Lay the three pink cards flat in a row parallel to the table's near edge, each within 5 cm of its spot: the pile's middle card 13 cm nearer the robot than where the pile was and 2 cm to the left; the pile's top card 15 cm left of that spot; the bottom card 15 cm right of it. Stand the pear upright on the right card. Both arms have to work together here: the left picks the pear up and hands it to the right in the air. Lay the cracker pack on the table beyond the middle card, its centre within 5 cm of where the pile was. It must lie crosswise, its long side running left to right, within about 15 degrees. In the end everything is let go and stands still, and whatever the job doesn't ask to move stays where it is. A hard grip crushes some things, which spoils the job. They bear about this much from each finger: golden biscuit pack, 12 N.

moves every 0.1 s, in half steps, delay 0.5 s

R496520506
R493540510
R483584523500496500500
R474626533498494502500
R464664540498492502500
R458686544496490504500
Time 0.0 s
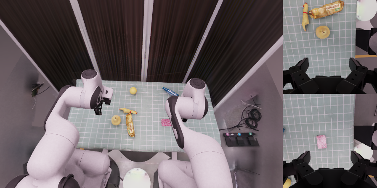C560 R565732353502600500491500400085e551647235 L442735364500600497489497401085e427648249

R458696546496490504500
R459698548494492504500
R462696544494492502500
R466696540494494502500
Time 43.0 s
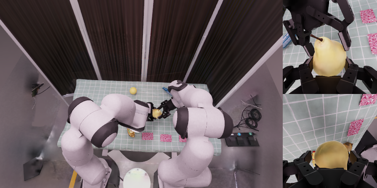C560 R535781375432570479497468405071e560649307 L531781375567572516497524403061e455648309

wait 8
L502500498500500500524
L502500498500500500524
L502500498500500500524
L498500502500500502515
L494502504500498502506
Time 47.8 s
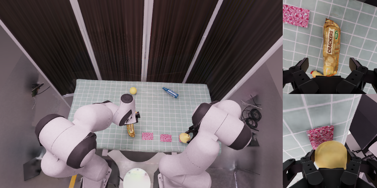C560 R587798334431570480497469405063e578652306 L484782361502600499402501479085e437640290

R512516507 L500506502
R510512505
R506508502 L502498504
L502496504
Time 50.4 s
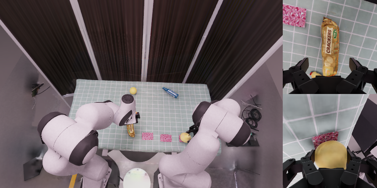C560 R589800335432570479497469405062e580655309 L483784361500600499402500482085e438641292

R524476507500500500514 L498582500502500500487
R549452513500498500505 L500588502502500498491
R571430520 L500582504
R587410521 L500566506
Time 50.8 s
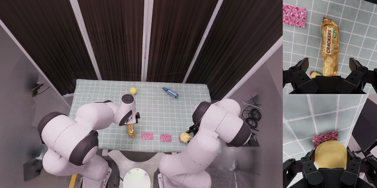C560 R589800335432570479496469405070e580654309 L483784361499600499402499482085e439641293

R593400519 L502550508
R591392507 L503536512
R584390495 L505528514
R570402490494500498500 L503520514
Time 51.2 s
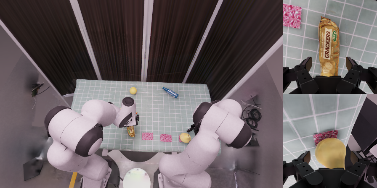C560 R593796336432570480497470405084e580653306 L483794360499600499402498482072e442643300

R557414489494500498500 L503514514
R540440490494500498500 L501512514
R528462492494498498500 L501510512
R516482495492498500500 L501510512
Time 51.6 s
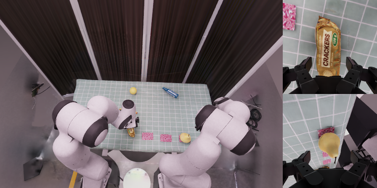C560 R605780338432570481497471404084e580650301 L483799359499600498402498482072e445645307

R510494497492498500500 L501510512
R508500498492498500500 L500510508
R510502497492498498500 L500508504
R510502497494498498500
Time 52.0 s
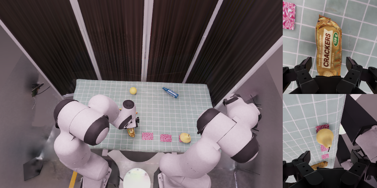C560 R612769337432571482496472404084e579648296 L483800360499600498402498482072e446645308

R510502499494498498500
R508502500494498500500
R506502502 L502496502
R506504502 L500496500
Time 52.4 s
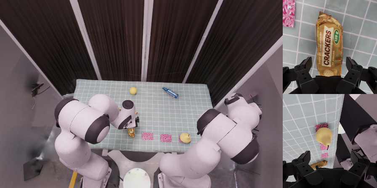C560 R612768337431571482496471404084e579648295 L483801361500600499402500482072e446646309

R504506502
R502506502
hold
hold
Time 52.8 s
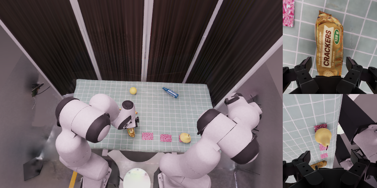C560 R613767336432570480496469405084e579648295 L483802361500600500402500482072e446646310

hold
hold
hold
hold
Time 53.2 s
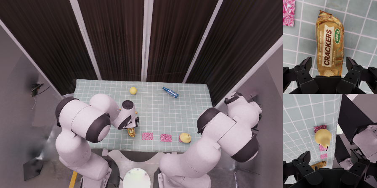C560 R613768337432570479497468405084e580649297 L483802361500600500402500482072e446646310

hold
hold
hold
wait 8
L502500500500500500473
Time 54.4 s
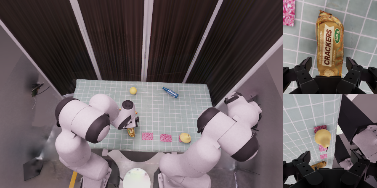C560 R613768337432570478497468405084e580649297 L483801361500600500402500482072e446646310

L502500500500500500473
L502500500500500500477
L502500500500500500486
hold
hold
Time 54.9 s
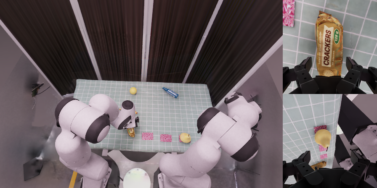C560 R614768337432570479497468405084e580649297 L483801361500600500402500482068e446646310

hold
hold
hold
hold
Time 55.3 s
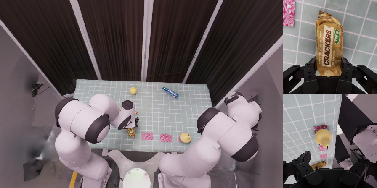C560 R614768337432570479497468405084e580649297 L483801361500600500402500482045e446645309

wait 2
L500486500
L500470500
L500452500
L500434502
L500438502
L498448502
L496468500
L496484496
L496492496
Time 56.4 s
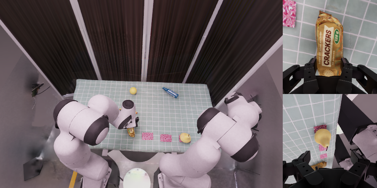C560 R613768337432570479497468405084e580649297 L483798361499600499402499481045e444644306

L498496496
L498496498
L500496498
L498496500
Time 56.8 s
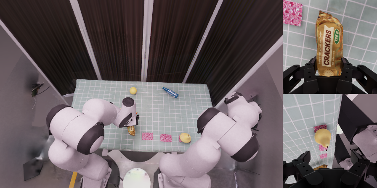C560 R613768337432570479497468405084e580649297 L483792362499600501402499481045e442642300

L498496500
L496496502
L496498502
hold
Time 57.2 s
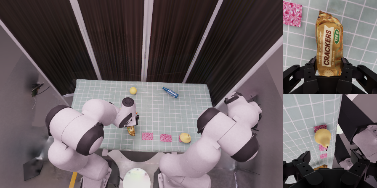C560 R613768337432570479497468405084e580649297 L483792361499600500402499481045e442642299

hold
hold
hold
hold
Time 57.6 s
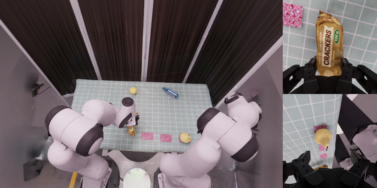C560 R613768337432570479497468405084e580649297 L483791361500600500402500482045e442642299

L512492501500494500500
L522482503500488500500
L560478507500472500500
L597478511500458500500
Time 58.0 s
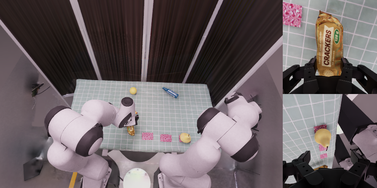C560 R613768337432570479497468405084e580649297 L483791361500600500402500482045e442642298

L639484514500438500500
L665494517500422500500
L677508520498408502500
L676518524496400502500
L674526529496394502500
L672528531496392504500
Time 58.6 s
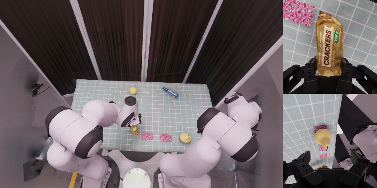C560 R613768337432570479497468405084e580649297 L492787361501600501407501464045e443642298

L676532534498394504500
L680536538498398504500
L660554537500418506500
L636572537500438506500
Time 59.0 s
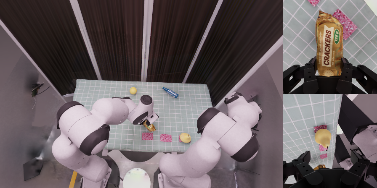C560 R613768337432570479497468405084e580649297 L517784362502600500434502425045e450645304

L594584535502462508500
L560588535504478508500
L534578532504488508500
L520564529506494506500
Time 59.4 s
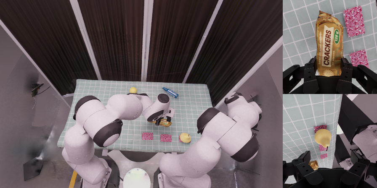C560 R613768337432570479497468405084e580649297 L542785363503600499479499402045e461652313

L515548525506496504500
L515536523508498502500
L513528519508498502500
L513522519508498502500
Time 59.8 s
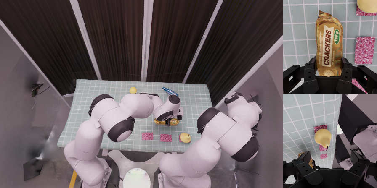C560 R613768337432570479497468405084e580649297 L553795364502600497494497400045e471660318

L513520519508498502500
L511520517510498501500
L511520517508498502500
L509520518508498502500
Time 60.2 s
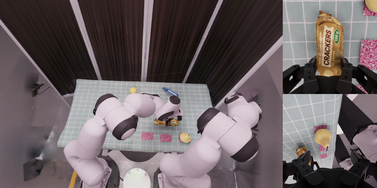C560 R613768337432570479497468405084e580649297 L554799365501600496495496400045e474663321

L511518513508500500500
L509514512
L506508506
L502502504
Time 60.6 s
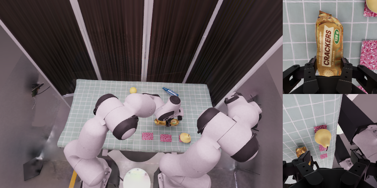C560 R613768337432570479497468405084e580649297 L554799366500600497495497400045e474664321

hold
hold
hold
L498500498498500500530
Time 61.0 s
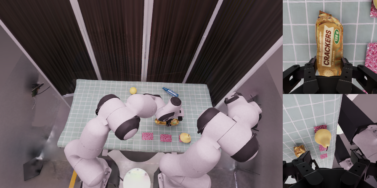C560 R613768337432570479497468405084e580649297 L555801367500600500495500400045e476665321

L498500498498500500530
L498500498498500500526
L498500498498500500518
L498500498498500500509
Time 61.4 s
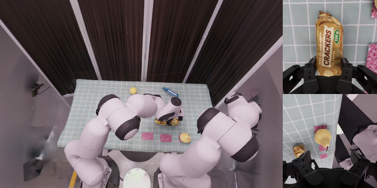C560 R613768337432570479497468405084e580649297 L555801368500600500495500400045e476665321

hold
hold
hold
hold
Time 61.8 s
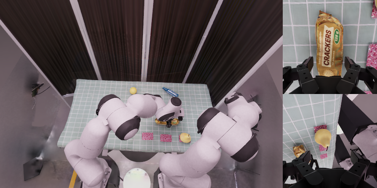C560 R613768337432570479497468405084e580649297 L555801367500600500495500400075e476665321

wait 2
L500498496
L500478496
L500456496
L496414496
L490374497
L469348492
L451336485
L435350480
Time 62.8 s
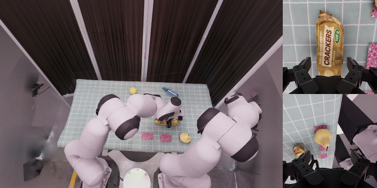C560 R613768337432570479497468405084e580649297 L556801368501600500495500400075e475664321

L422370472
L430410472
L444442473
L461472476
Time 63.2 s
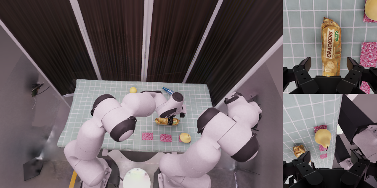C560 R613768337432570479497468405084e580649297 L556784369501600500495500400075e469658317

L475488479
L481496481
L485496485
L485494487
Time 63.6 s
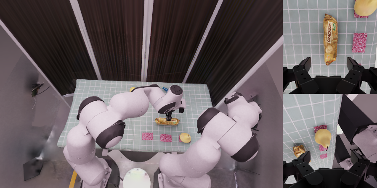C560 R613768337432570479497468405084e580649297 L548767368501600501495501400075e461650309

L487492489
L487492489
L490492493
L494494494
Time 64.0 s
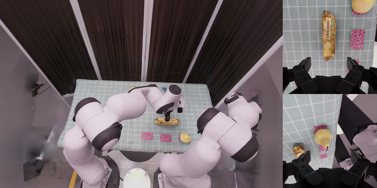C560 R613768337432570479497468405084e580649297 L547767367500600500495500400075e459649307

L496496498
hold
hold
L502504502
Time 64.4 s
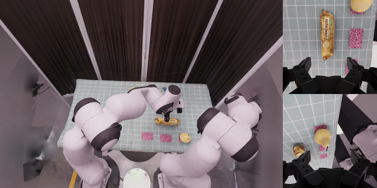C560 R613768337432570479497468405084e580649297 L545766365500600499495499400075e458648307

L502504502
L504502502
L504502502
L504502502
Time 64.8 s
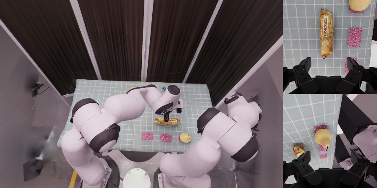C560 R613768337432570479497468405084e580649297 L545766365500600499495499400075e457648306

L504502502
L504502502
L504502502
L504502502
L504502502
L504502502
L504502502
L504502502
L504500502
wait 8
